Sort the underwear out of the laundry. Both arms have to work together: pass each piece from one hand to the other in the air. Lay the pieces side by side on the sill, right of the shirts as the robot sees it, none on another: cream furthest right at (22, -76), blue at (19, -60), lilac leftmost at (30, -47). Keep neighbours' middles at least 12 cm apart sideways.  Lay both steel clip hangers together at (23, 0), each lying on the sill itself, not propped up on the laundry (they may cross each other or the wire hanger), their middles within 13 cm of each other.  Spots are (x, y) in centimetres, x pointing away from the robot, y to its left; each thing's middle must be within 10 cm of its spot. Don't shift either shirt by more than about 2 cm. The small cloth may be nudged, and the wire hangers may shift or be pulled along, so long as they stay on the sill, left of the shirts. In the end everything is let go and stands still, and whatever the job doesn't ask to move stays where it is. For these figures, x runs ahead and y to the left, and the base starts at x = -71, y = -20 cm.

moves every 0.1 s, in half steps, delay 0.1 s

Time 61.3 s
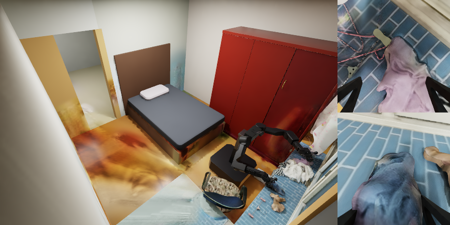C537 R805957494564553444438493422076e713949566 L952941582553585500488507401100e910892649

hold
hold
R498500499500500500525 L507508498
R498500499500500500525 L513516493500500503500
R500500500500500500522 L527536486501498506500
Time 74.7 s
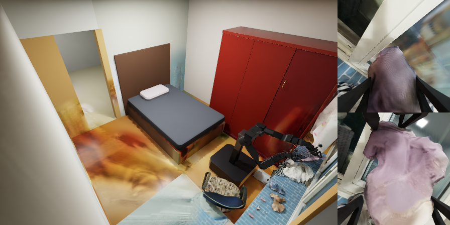C537 R900909551568481429431452446099e801949564 L930883543557545432468436430066e901894637

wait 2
R500494497
R501492493
R501492496
R500498497
R500504497499500502460
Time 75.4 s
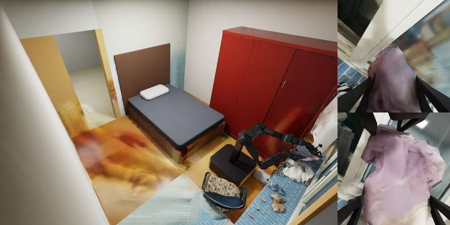C537 R900907551569481430431453445099e801948563 L930883543557545432468436430066e901894637

R500506497499500502460
R500506497500500500460
R498506496500500500460
R498506496500500500460
R500506497
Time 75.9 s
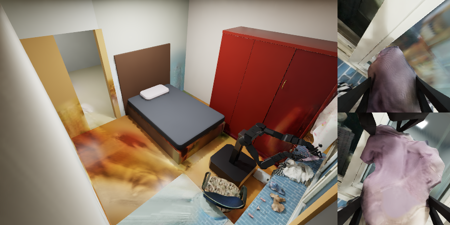C537 R900906551569480430431453445095e801948563 L930883543558545432468436430066e901894637

R498506496
R498506496
R498506496
R500504497
R500504497
R500504497
hold
L498502499500502500533
L500502500500502500533
L502502501500500500527
L502502501498500499508
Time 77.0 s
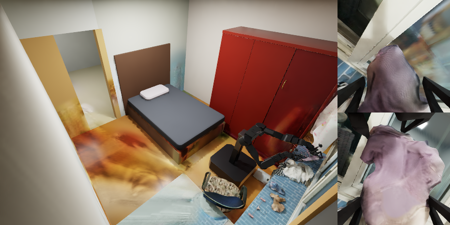C537 R900906551569480430431453445095e801948563 L930883543557546432468436430096e901894637

hold
hold
L501504498
L500500503
L499496507
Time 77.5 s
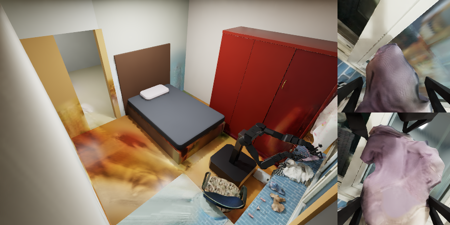C537 R900906551569480430431453445095e801948563 L930883543557545431467436431097e901894638

L497484520
L499474533
R493502497502500501490 L504468547501500498500
R487500494506502502490 L502464555505502497500
R468498485510502503490 L508472560508506493500
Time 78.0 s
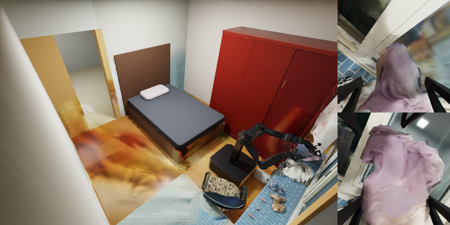C537 R900908549568483429431452445095e800948563 L929882550554550432469437429097e905892643

R454488484514500501490 L517488562512510494500
R436480474518502499490 L525510564517510495500
R432480473520502501490 L530516565518508494500
R430476475520502501490 L524516563518512497500
R432476476521502499490 L524516563518512497500
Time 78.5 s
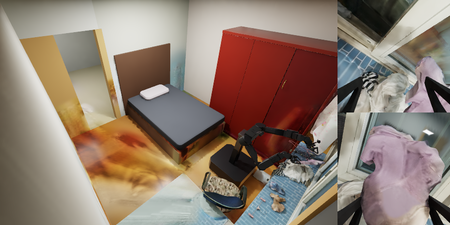C537 R887909542567503426433460437095e792948558 L933887565545561435461448424097e914888659

R431472478518504499490 L528514564517510495500
R431472478518504499490 L525518564518510497500
R430468475518502499490e461492484 L525522564520512498500
R430462472517502498490 L527520563520512498500e518494561
R430464472518504497490 L530522565520510498500e515496558
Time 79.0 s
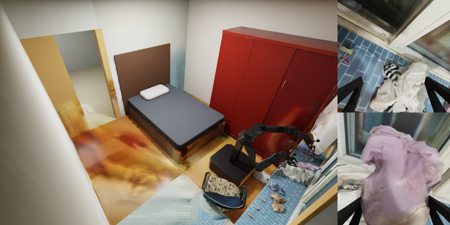C537 R871909535564523427433472432095e781947554 L939894580537572442452461421097e919885674

R430466472518504499490 L529524562518510497500
R434472473517504501490 L524530563520510498500
R437478470514504498490 L519530559518510499500
R444498470514504498490e444480483 L511538553516510500488
R447512467514504501490e437480485 L507546549516508500488e504492547
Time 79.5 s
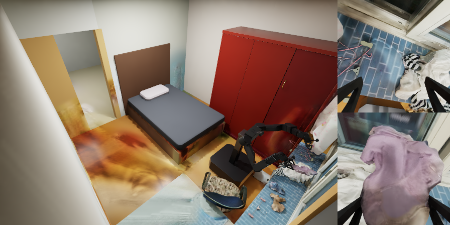C537 R856910527562540432431485429095e771945551 L944903594531581450444474422091e922886687

R448522466512504504490 L502556545518510499485e502492542
R455526466513504503490 L506554546519508495492
R458538466516504503490 L502550542516510500486
R452548461519506505490e436490497 L500558544517510501490
R456552462517506504490e434484496 L504566547517508501486
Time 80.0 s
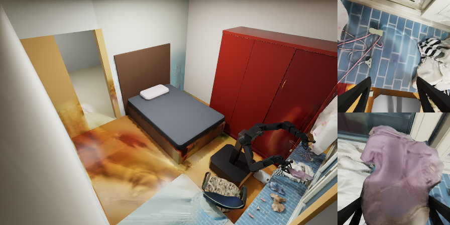C537 R846919520560552439431495428095e759944550 L943916604526588460437484424065e923887696

R457548461509506508490 L502574545520510501491e501500531
R479556478510502503490 L502572545520510501486e497496529
R487570484509502502490 L504558547520508498491
R490574490507502503490e470512509 L505548545514508498487
R492570491506504502490e469506506 L505554545516510500491
